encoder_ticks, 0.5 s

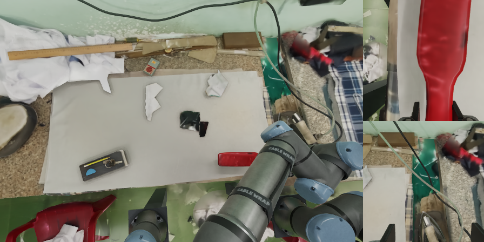R joints -73 -53 -112 -77 81 15, 376 -371 435, 50 -1 -87, -1 -100 1, 88. L joints -145 -115 -96 -69 96 -149, 244 -221 84, 0 20 -98, 100 5 1, 38. Camera 268 184 850, 21 -6 -98, -8 -100 4
1223,1446,776,1176,2966,2223,88,400,738,959,1265,3143,356,38

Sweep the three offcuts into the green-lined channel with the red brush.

1223,1446,776,1176,2966,2223,88,410,742,950,1270,3147,398,0
